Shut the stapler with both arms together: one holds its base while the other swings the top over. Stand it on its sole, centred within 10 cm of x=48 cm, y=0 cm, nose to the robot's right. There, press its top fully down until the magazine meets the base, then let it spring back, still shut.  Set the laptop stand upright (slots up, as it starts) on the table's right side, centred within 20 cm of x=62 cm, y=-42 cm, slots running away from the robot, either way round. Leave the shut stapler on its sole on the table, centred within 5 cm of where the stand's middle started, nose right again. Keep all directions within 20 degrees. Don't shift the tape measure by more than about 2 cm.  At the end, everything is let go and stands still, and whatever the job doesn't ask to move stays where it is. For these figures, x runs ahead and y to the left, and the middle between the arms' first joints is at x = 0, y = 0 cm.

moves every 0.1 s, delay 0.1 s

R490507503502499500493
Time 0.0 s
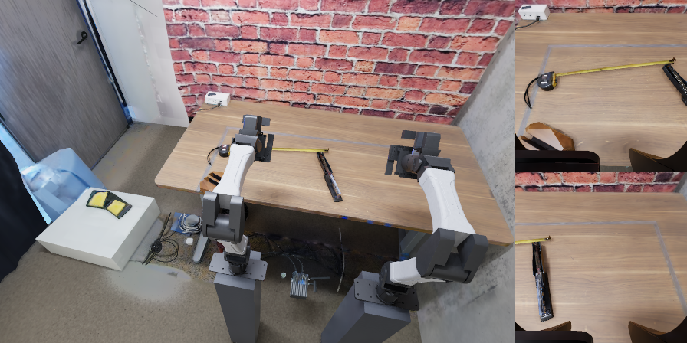C546 R625677419516565574598498480074 L499681442513567573598501481073

R481515507503497500493
R470527507503495500500
R467539504501495501500
R470542502501496501500
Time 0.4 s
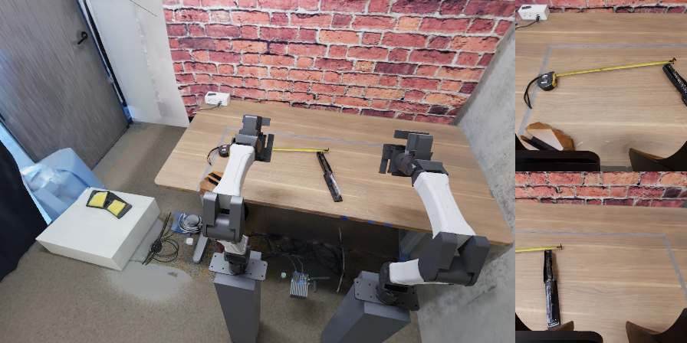C546 R618677424512557581599499487067 L499681442513567573598501481073

R471541502502496501500
R471539503503495501500
R469540504504494501500
R478535499501497501500
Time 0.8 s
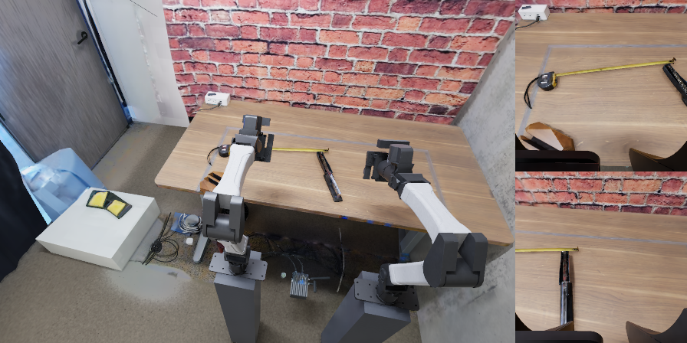C546 R607686429504549587600500496067 L499681442513567573598501481073

R478537499499496501500
R477538503501496500500
R471544506502494500500
R480546499496496500500
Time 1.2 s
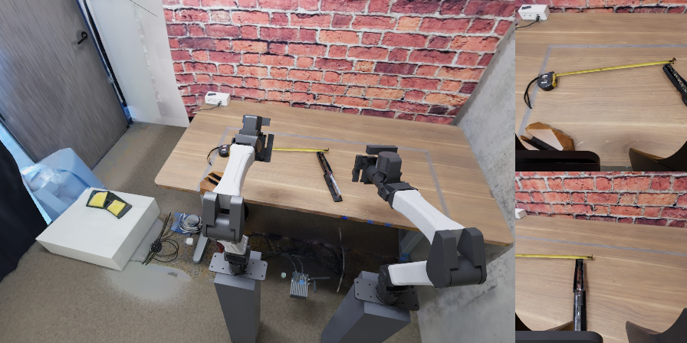C546 R598690433496539592600501503067 L499681442513567573598501481073

R482550498494496499500
R482545502497496499500
R479546502497495499500
R485551496493496498500
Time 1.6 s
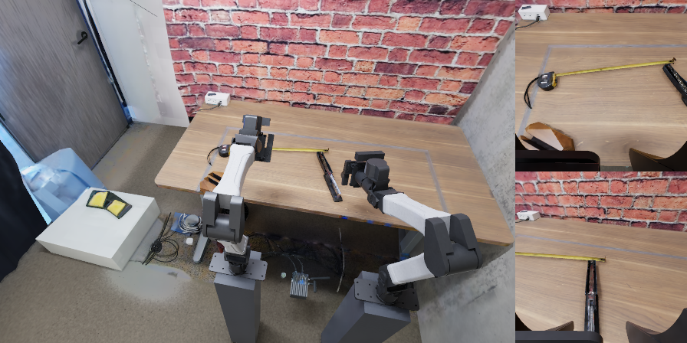C546 R589698437489534593599502511067 L499681442513567573598501481073

R491547494492498498500
R494541494493498497500
R495537494493498497500
R497533492493499497500
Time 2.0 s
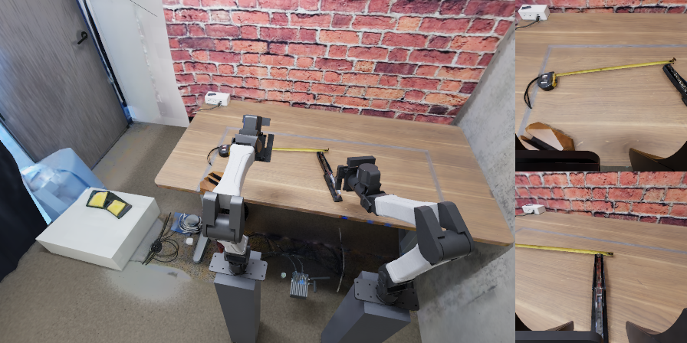C546 R586705438487535593599501514067 L499681442513567573598501481073

R499532490493499498500
R501531490493499498500
R501532490492499497500
R501532489492499497500
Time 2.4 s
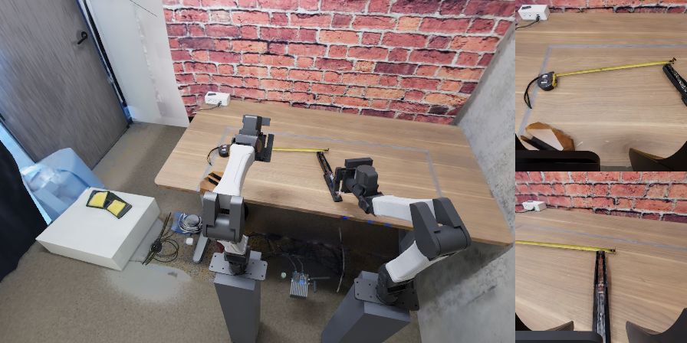C546 R585709438486537592599501514067 L499681442513567573598501481073

R501531489492499497500
R501528489493498498500
R501526490494498498500
R501524490494499498500
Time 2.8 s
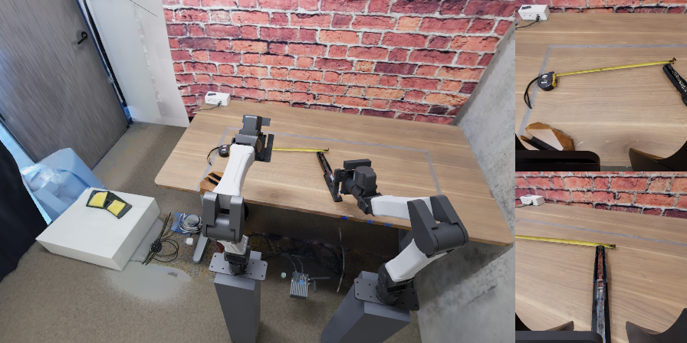C546 R586711438486538591599501514067 L499681442513567573598501481073

R501523489494499498500
R502523489494499498500
R502523489494499498500
R502523489494499498500
R501522489494499498500
R501522489494499498500
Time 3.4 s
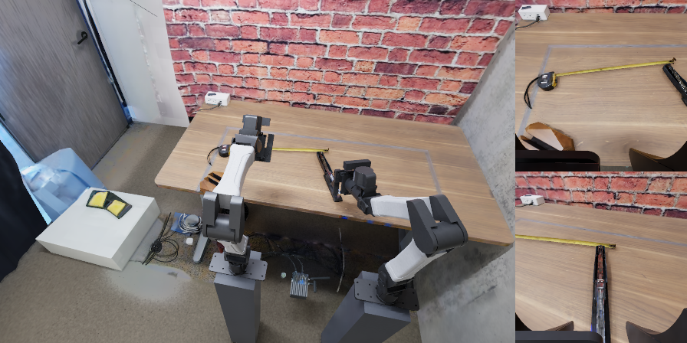C546 R586712438486539591599500515067 L499681442513567573598501481073

R501519491495499498500
R501515493496499499500
R501514493496499499500
R501514493496499499500
R500514493496499499500
R500514493496499499500
R500514493496499499500
R500514493496499499500
R500514493496499499500
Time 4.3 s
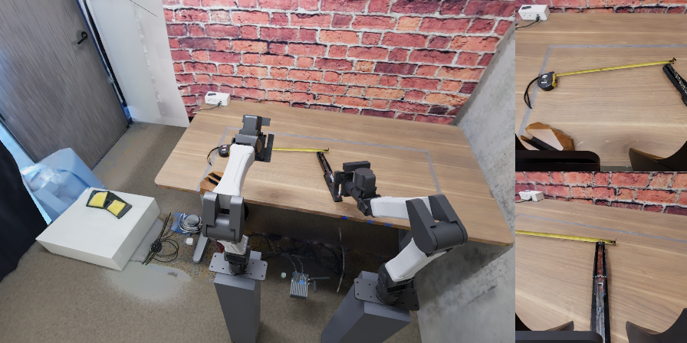C546 R586713437486540591599500515067 L499681442513567573598501481073

R500511494497499499500
R500506497
R500502499
hold
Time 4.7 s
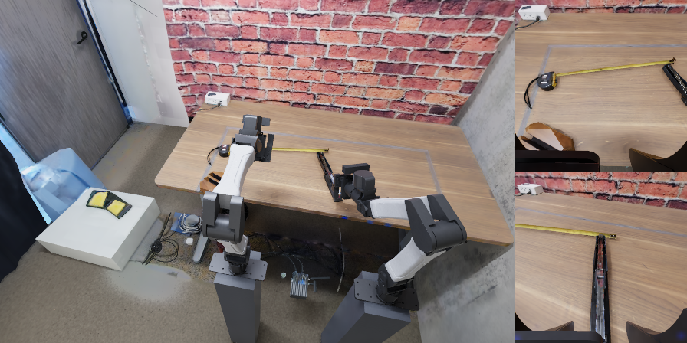C546 R586716436486543589599499516067 L499681442513567573598501481073

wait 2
R500513500
R500523501
R501524499
R501524498
R500516502
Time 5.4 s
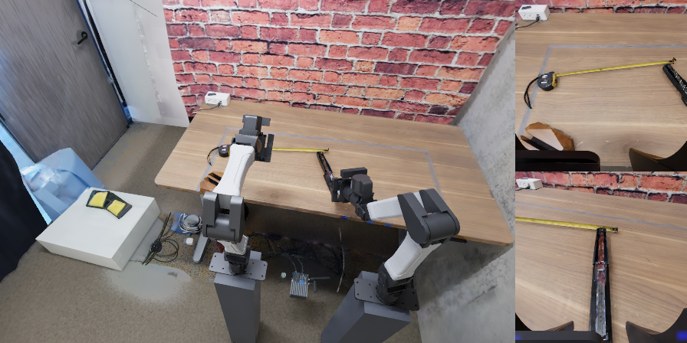C546 R586723436486543589599499516067 L499681442513567573598501481073

R499515503
R500516500
R500511500
R500508501
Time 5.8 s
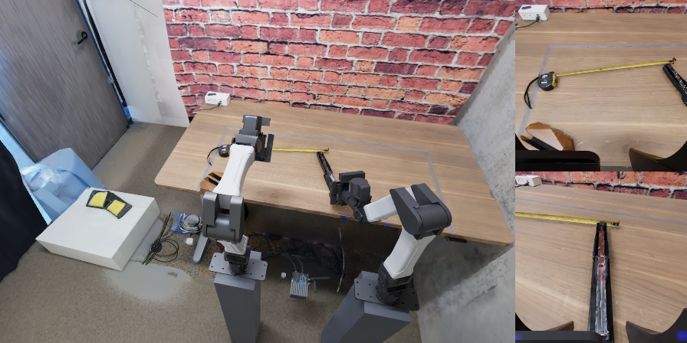C546 R586728436486543589599499516067 L499681442513567573598501481073

R500506502
R500507502
R500509501
R500509501
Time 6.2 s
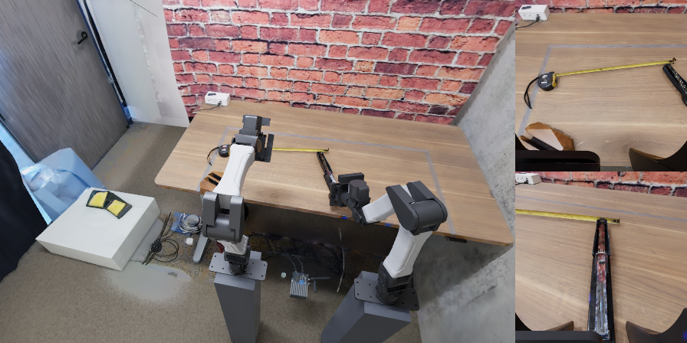C546 R585731437486543589599499516067 L499681442513567573598501481073

R500506500
R500502500
hold
hold
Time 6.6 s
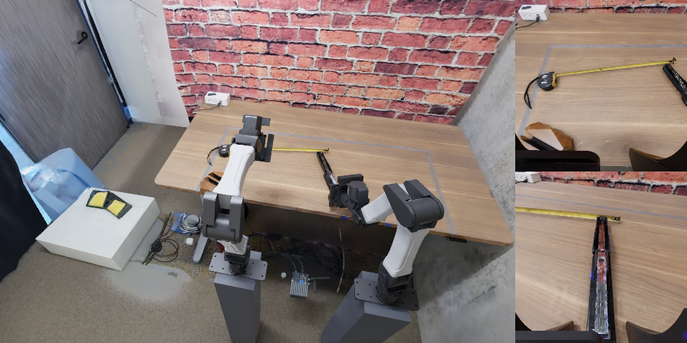C546 R585732437486543589599499516067 L499681442513567573598501481073

R500501500500501500460
R500501500499501500460
R501501500499501500460
R502501500500501500466
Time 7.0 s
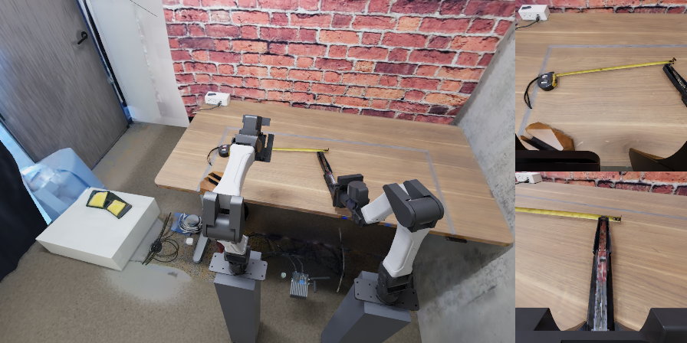C546 R585732437485543589599499517034 L499681442513567573598501481073

R501501500500501500466
R501501500499501500467
hold
R502501500
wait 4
R501489503503501501490 L503505503498497498489
R499478506506501502490 L506510507496493496489
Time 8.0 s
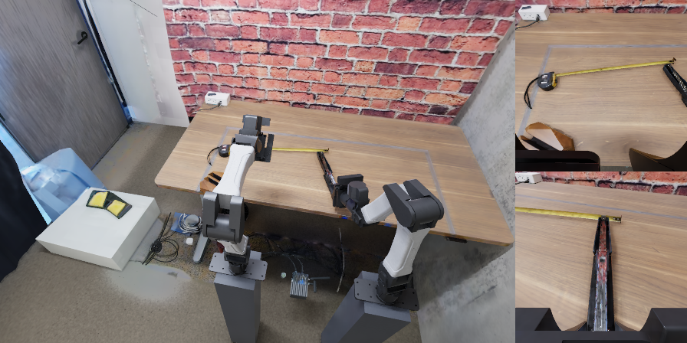C546 R585732437485543589599499517034 L499681442513567573598501481069

R497466508508497502490 L510516510493487494500
R496455511511494502490 L512522513490483492500
R494453515512487501490 L511524513489479490500
R492454518512481501490 L510523513488476489500
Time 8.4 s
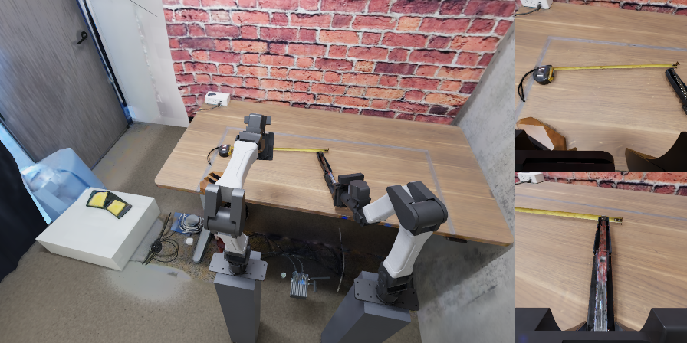C546 R585729436483543589598500519034 L503684444510570571599494491063

R489461520510476500490 L509522511488475488500
R485461523511473500490 L509521510488475488500
R482461525513471500490 L509521508488475488500
R481466523512470499490 L510521509488475488500
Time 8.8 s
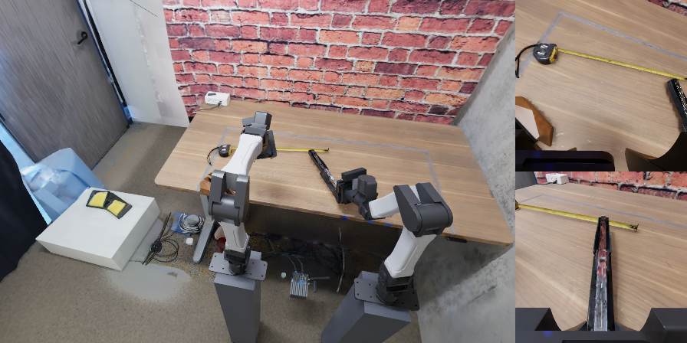C546 R585726439466542584593500538034 L506690448503577564598484515063

R482476520510469499490 L510521509488474487500
R484481517508469498490 L510521509488474487500
R485481517509470499490 L510521508488475487500
R486478518511470499490 L510521509488475487500
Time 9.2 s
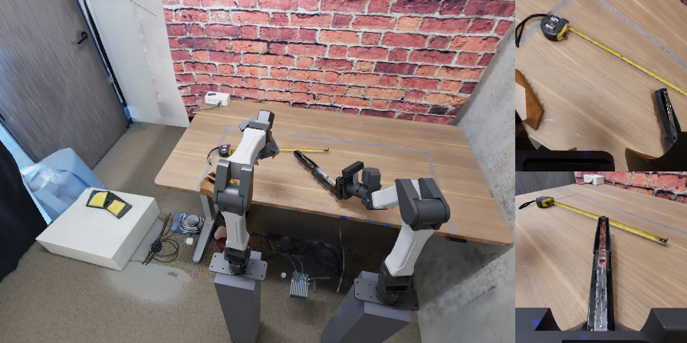C546 R581726442443544569577501563034 L509695451499584554587474542063

R486478518511470500490 L510521509487475487500
R488480517511470500490 L510522509487475487500
R489482517512470500490 L511523509487476486500
R490483517512470501490 L511523508487476486500
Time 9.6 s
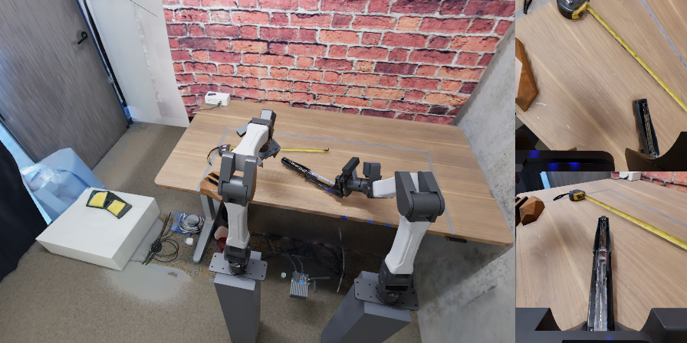C546 R578728443426545550558504581034 L512699454497590544572471563063

R491484517513470501490 L510524508486475486500
R493484517514471502490 L509525508485475486500
R494484518516474503490 L508527508485475486500
R495486519517476503490 L508528508485476486500
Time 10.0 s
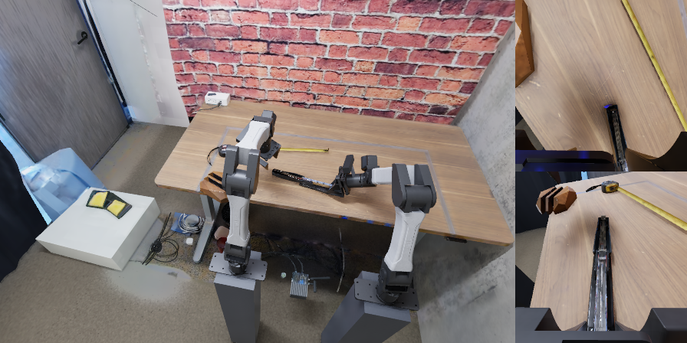C546 R576730443416547527534509593034 L516705457500594533552472581063

R497489517515480503490 L507528506485477487500
R498491517515484503490 L506526504486480489500
R499491517514489503490 L504521501488485492500
R500494515512494503490 L502518500490488494500
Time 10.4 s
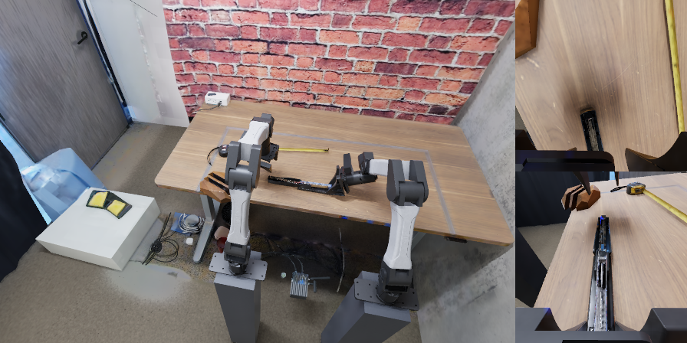C546 R576731443412545514519508598033 L518710458504597524535477591063

R500496513508497503490 L500517500491490495500
R500498510505498503490 L499518499491491496500
R501499510504499502490 L498518498491492497500
R501498510504499501490 L498519497491493497500
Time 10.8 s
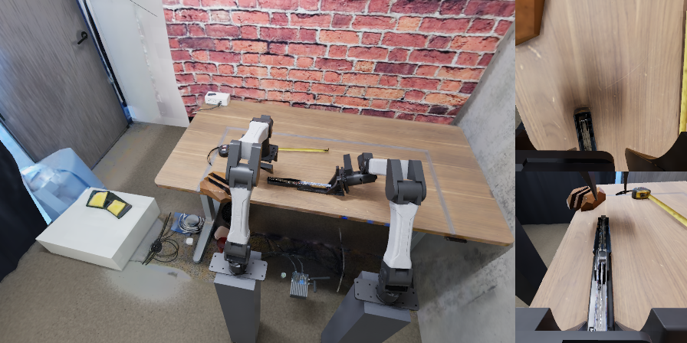C546 R575732444410542512515504599033 L519713459507598519526480595063

R501498510504500501490 L498518497491493497500
R501498510504500501490 L498518497491493497500
R501498510503500501490 L498516497492495498500
R501498509503500500490 L498513498494496499500
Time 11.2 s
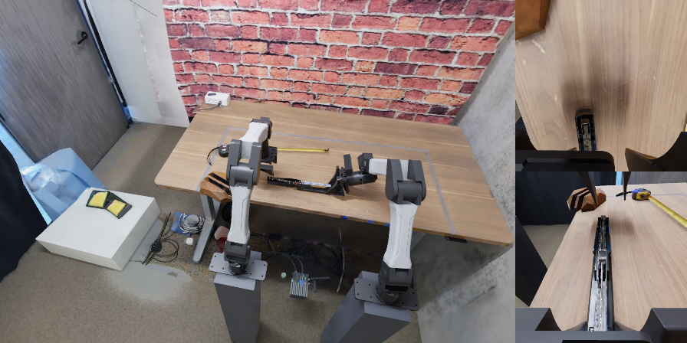C546 R575732444410542512515504599033 L519715459508599515521483596063

R501498510503500500490 L497511498495497499500
R501498510503500500490 L497510498495497499500
R501498510503500500490 L497510498495498500500
R501498510503500500490 L497510498495498500500
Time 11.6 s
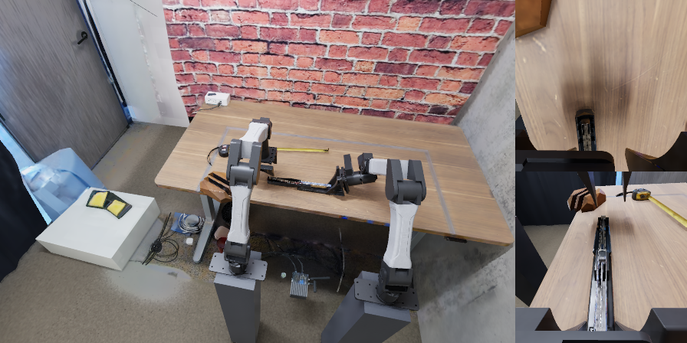C546 R575732444410542512515504599033 L519715459509599514520484597063

R501498510503500500490 L497511497495498500500
R501498508503500500490 L497513497495498500500
R501498507503500500490 L497513496495498500500
R501498507503500500490 L497513496495498500500
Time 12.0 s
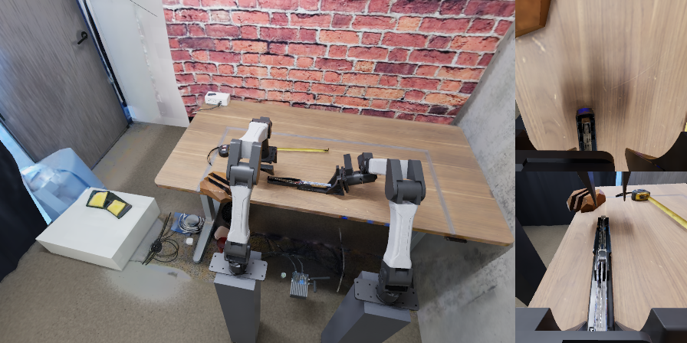C546 R575732445410541512515504599033 L519714459509599515520484597063

R501498507503500500490 L497513496495498500500
R501498507503500500490 L497513496495498500500
R501499507503500500490 L497513496495498500500
R501498506503500500490 L497512496495498500500
R501498505 L497509496496499500500
R501498504 L498506496
R501498504 L499504497
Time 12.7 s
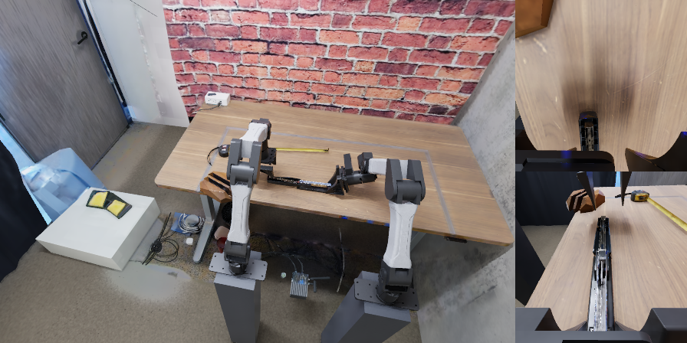C546 R575732445410541512515503599033 L518717459508599512519486597063

R501498504 L499504496
R501498503 L499504496
R501498503 L499504496
R501498502 L499504496
R501498502 L499503497
R501498502 L499504497
R501498502 L499503497
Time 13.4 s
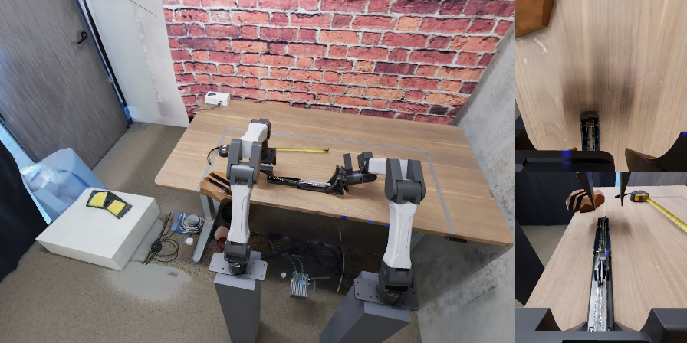C546 R575732446410541512515503599033 L518717459509599512519487597063

R501498502 L499503498
R501498502 L499502498
R501498502 L499502498
R501499502 L500505498
R501498502 L500508498498500501500
R501498502 L499511498497500501500
R501498502 L499514498496501501500
R501498502 L499511499497501501500
R501498502 L500509499
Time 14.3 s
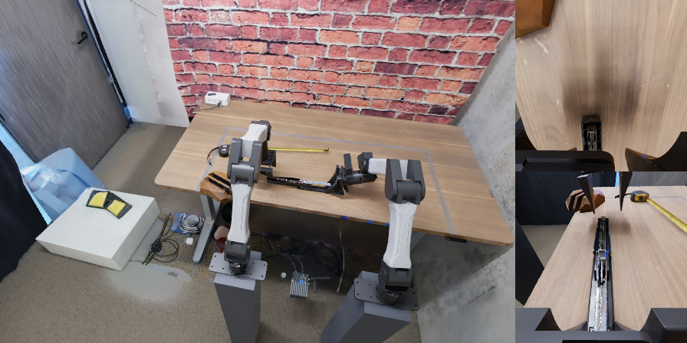C546 R575732446410541512515502599033 L518720458508599509519490598063

R501498502 L499507499498501501500
R500498501 L499509499
L499511499497501501500
L499509499
